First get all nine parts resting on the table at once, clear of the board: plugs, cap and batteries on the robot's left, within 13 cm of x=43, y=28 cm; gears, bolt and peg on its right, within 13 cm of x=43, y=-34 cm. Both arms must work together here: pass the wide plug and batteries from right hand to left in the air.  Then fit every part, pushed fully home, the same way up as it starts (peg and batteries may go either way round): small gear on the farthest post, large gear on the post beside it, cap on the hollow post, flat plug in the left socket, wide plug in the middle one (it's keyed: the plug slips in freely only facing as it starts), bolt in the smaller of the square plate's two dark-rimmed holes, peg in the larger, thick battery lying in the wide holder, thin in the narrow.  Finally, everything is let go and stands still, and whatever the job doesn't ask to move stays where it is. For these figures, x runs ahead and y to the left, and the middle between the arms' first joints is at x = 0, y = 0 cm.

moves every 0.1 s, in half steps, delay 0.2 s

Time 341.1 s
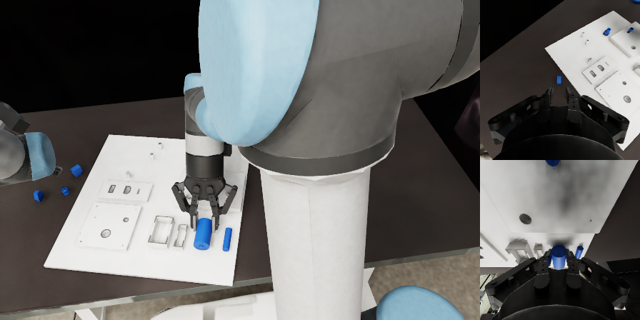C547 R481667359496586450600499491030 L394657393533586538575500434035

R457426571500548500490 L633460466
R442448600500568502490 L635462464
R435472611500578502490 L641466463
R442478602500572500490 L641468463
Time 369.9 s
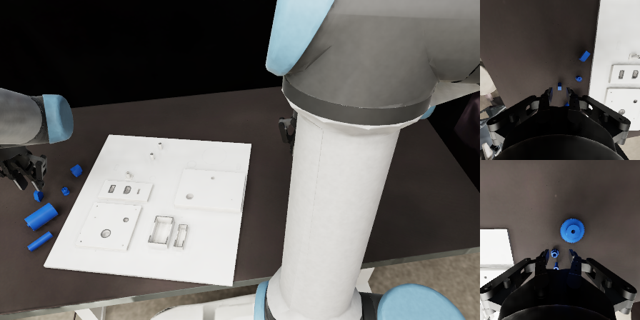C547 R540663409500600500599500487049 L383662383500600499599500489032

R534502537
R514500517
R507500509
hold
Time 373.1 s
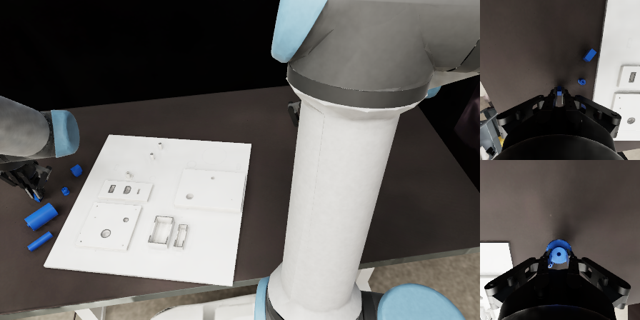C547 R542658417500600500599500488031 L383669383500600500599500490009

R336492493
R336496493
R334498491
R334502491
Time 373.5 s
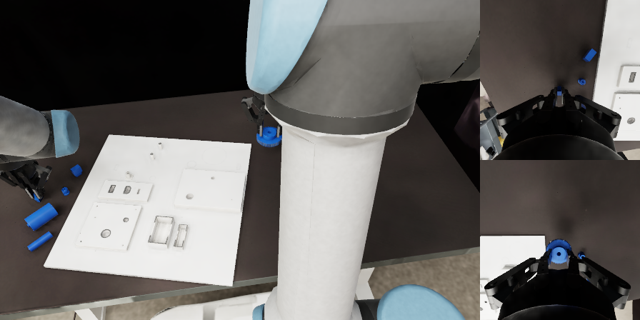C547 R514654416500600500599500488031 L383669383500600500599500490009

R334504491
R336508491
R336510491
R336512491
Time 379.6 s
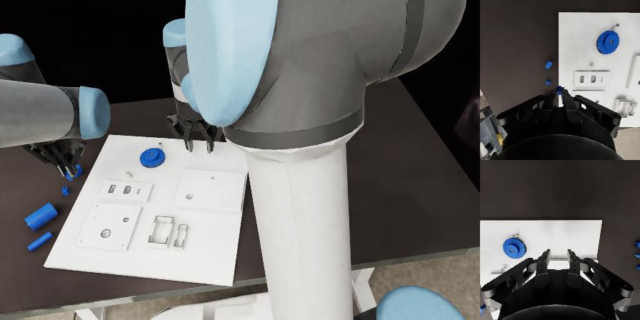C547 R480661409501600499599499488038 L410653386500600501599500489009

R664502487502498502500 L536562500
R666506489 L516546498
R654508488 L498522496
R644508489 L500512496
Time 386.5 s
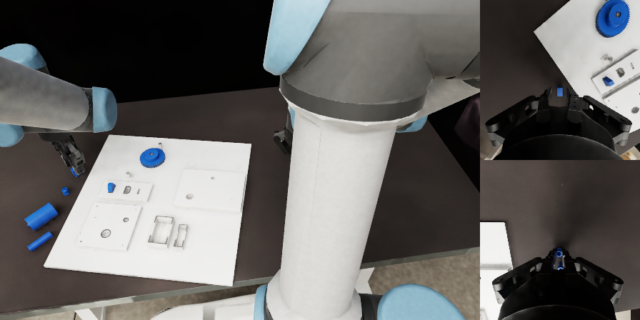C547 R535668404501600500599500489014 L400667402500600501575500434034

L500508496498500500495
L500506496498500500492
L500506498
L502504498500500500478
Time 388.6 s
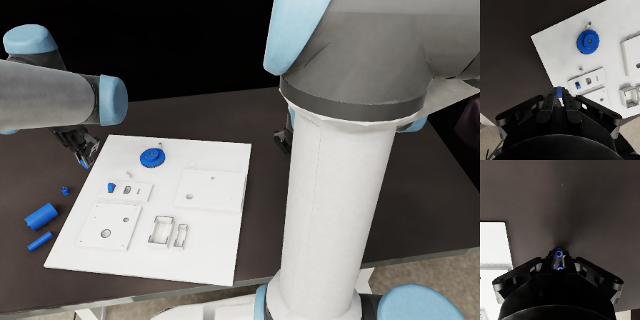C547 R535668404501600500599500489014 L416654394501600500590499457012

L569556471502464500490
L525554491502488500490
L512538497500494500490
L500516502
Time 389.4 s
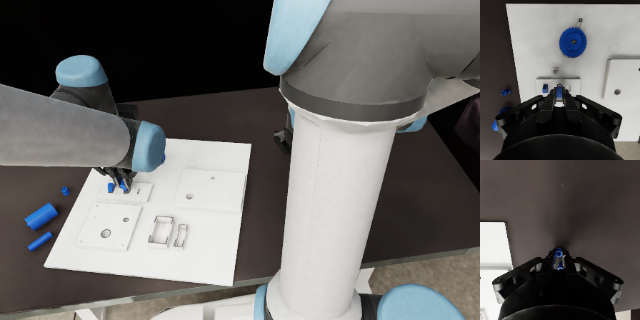C547 R535668404501600500599500489014 L434664386500600500599500489012

hold
L502502498
L502504496
L502506498
L500506500
L500506500
L500506500
L500506500
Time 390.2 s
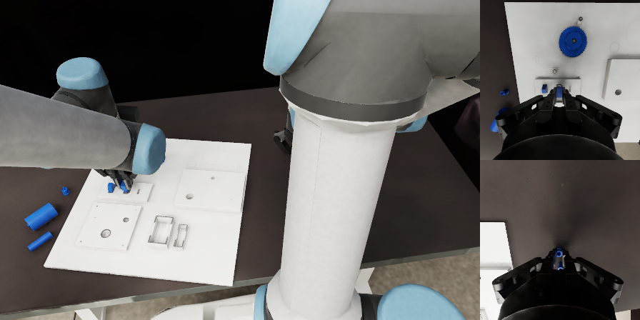C547 R535668404501600500599500489014 L434665386500600500599500489012

L500504500
hold
hold
hold
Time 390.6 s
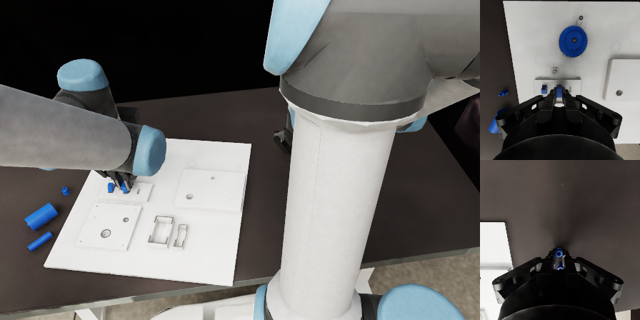C547 R535668404501600500599500489014 L434666386500600500599500489012

hold
L500502500
L500504500
L500508500
L500508500
L500508500
L500506500
L500506500
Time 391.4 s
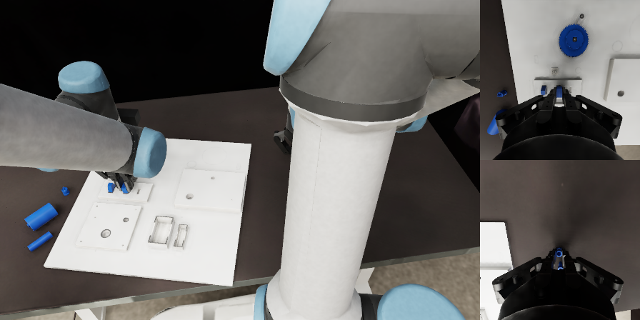C547 R535668404501600500599500489014 L434667386500600500599500489012

L500504500
hold
hold
hold
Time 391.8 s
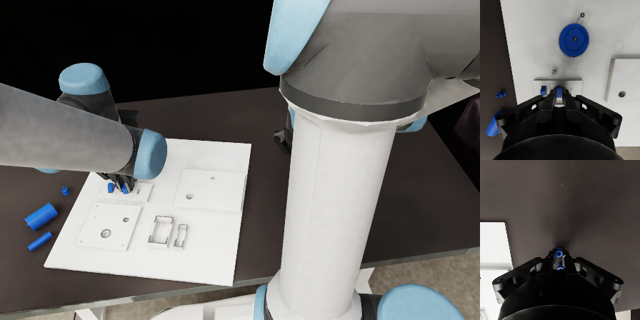C547 R535668404501600500599500489014 L434668386500600500599500489012

hold
R500480500 L500502500500500500515
R500460500 L500500500500500500515
R473432507500508500490 L500500500500500500515
R445420514500518500490 L500500500500500500506
R394436525500534500490 L500480500
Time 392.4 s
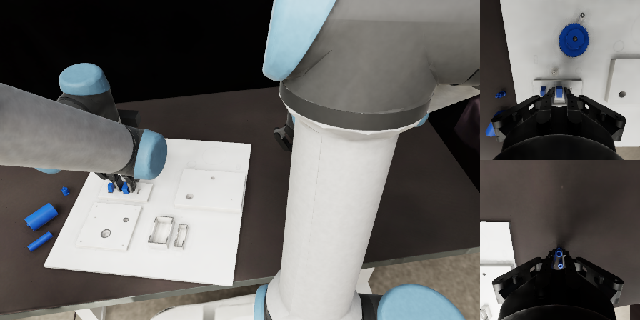C547 R535664404501600500599500489014 L434668386500600500599500489024

R364462530500544500490 L500462500
R343486534500550500490 L458444502502500500509
R341492535500552500490 L418440504502500500509
R341496535500552500490 L370456505502500500507
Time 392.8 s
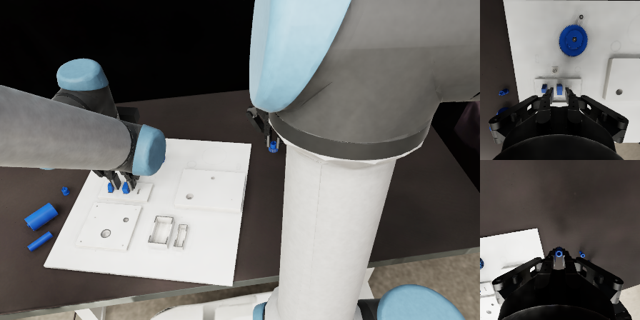C547 R516654408500600500595500468014 L433665385500600500599500489028

R341500535500552500490 L356474507
R342504532500550500490 L358500507
R342508532500550500490 L372512507
R342512532498550500490 L416522505
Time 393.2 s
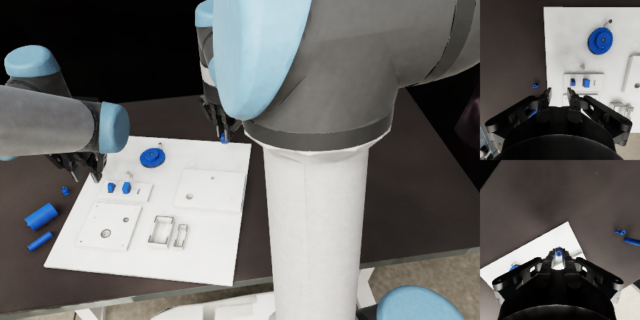C547 R487653414500600500580500440014 L412659386500600500599500489035

R343514534498552500490 L448522505
R368524530498542500490 L483512506
R396532523500534498490 L490504503
R447536512500516498490 L498496504
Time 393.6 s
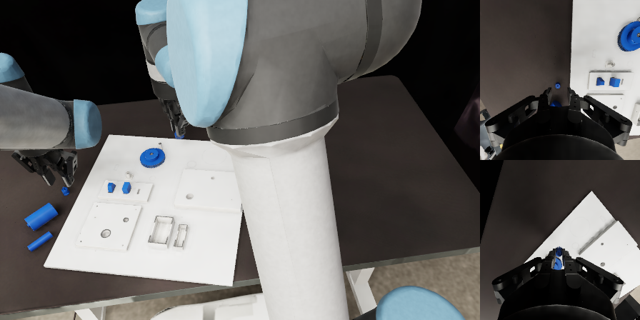C547 R459655420500600500557500418014 L398662386500600500599500489035

R476534504500508500490 L500496504
R500522500 L500496504
R500512500 L500496502
R502506502 L500496502
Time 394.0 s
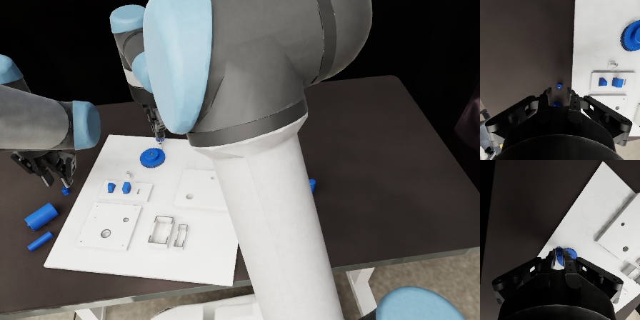C547 R449660422500600500548500412014 L397663386500600500599500489035

R502506502
hold
hold
hold
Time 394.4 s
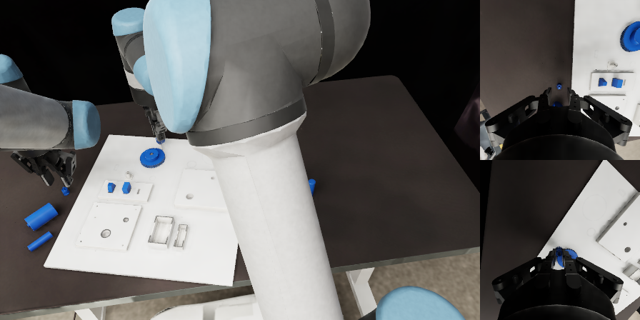C547 R450661422500600500548500412014 L397663386500600501599500489035

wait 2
R502504500
R502506500
R500508500
R500510500
R500512500
R500510500
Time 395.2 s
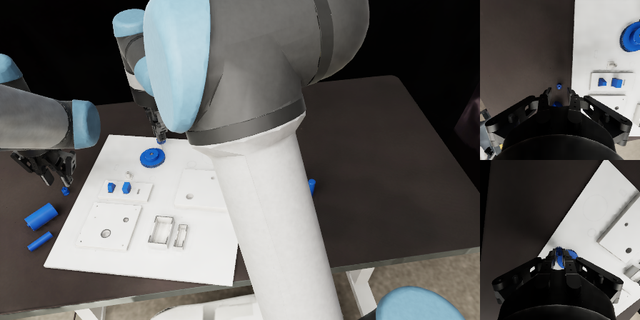C547 R450662422500600500548500412014 L397662387500600501599500489035

R500510498
R500512498
R502514496
R500500500
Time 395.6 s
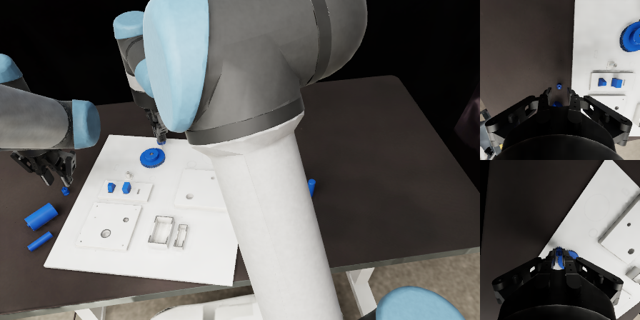C547 R450663422500600501548500412014 L397662387500600501599500489035

hold
hold
R502506498
R500504498
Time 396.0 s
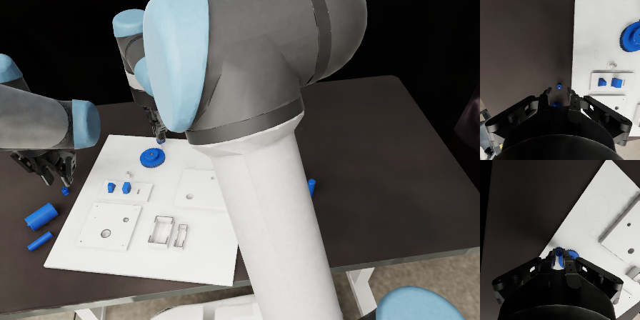C547 R449662423500600500548500412014 L397662387500600501599500489035

hold
hold
hold
R500494500 L498518500
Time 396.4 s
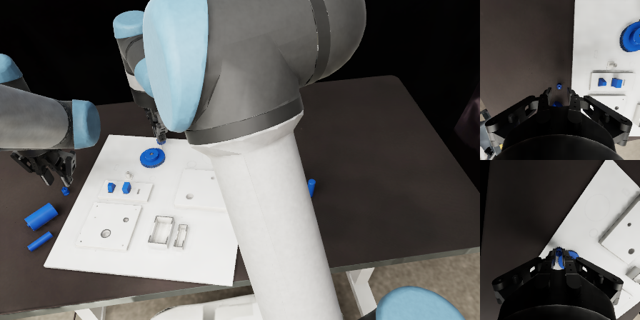C547 R449663423500600500548500412014 L397662387500600501599500489035

R500488500 L498536500
R500488500 L498546500
R498490502 L500542498
R498492502 L500530496498500500494
R498492502 L500522496498500500494
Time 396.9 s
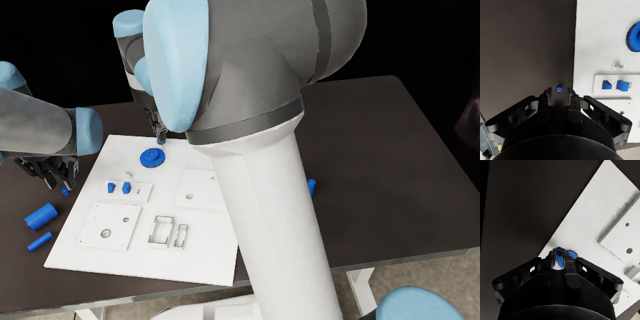C547 R450662422500600500548499412014 L397667387500600501599500489035

R498494502 L500512496498500500490
R498492502 L500510496498500500495
R498494502 L500508496498500500492
R500496502 L500508496
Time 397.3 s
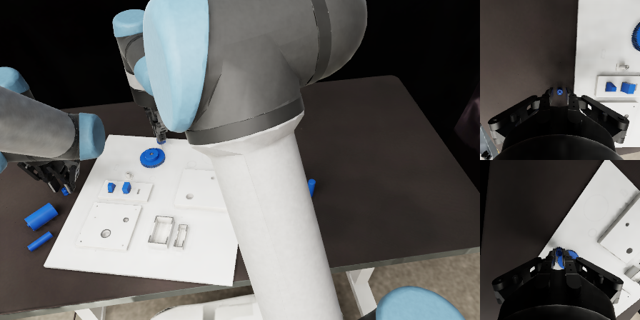C547 R450662422500600500548500412014 L397670387500600501599500489026

R500498500 L500506496498500500476
L500502496498500500479
L500500498498500500482
L500500498500500500488
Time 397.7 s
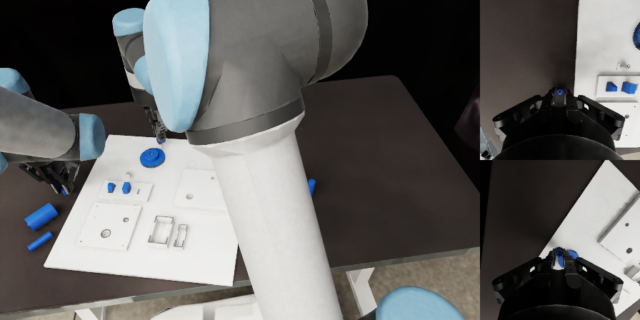C547 R450661423500600500548500412014 L397670387500600501599500489015

L500500498500500500488
L500502498500500500488
hold
hold
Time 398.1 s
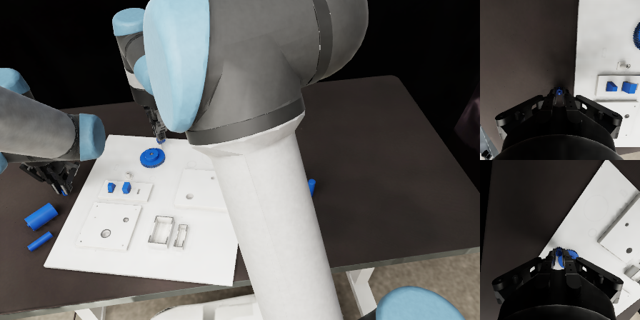C547 R450661423500600500548500412014 L397670387500600501599500489012

R500500498
R502500496
R502502496
R502506496
R500510498
R500512500
R500512500
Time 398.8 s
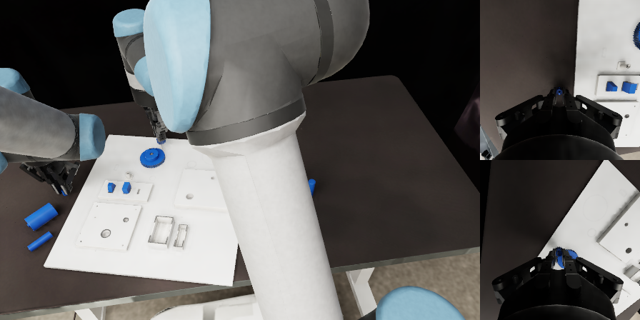C547 R450662422500600500548500412014 L397670387500600500599500489012

R500514498
R500514498
R500514498
R502512498
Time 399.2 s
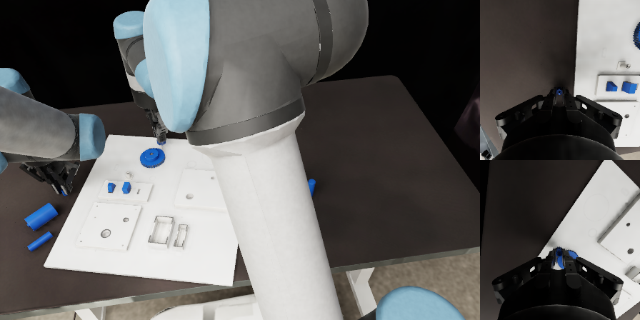C547 R450663422500600501548501412014 L397670387500600500599500489012

R502514498
R502516498
R502518496
R503520494494500497490
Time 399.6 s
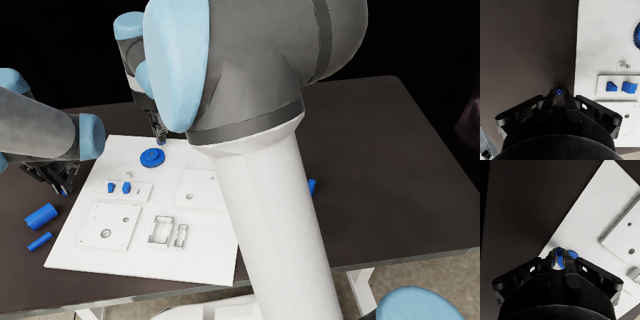C547 R450663422500600501548501412014 L397670387500600500599500489012

R500500500500500500490
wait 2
R502510498
R502510498
R502506498
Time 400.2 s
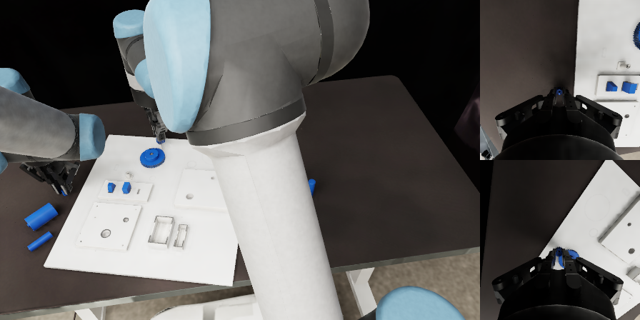C547 R449662422499600502548502412014 L397670387500600500599500489012

R500500498498500498490
R500492500496500496490
R500492500
R500496502
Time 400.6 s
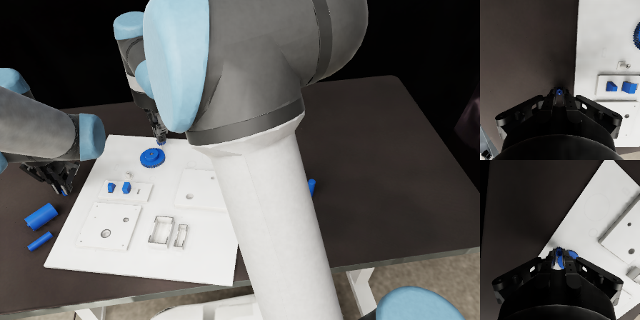C547 R450663422500600500548500412014 L397670387500600500599500489012

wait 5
R500496500
R502494500
R502498500
R502502500
R502506500
R502508500
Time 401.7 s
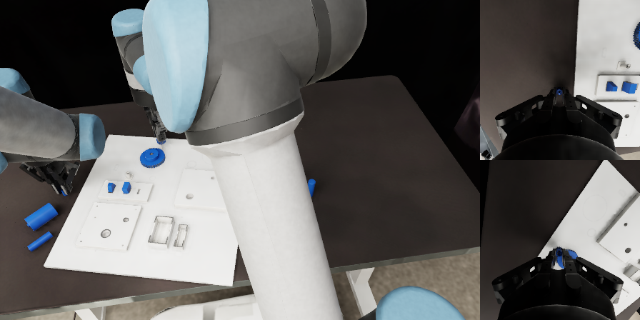C547 R450662422501600499548499412014 L397670387500600500599500489012

R502510500
R502510498
R502510498
R504512498
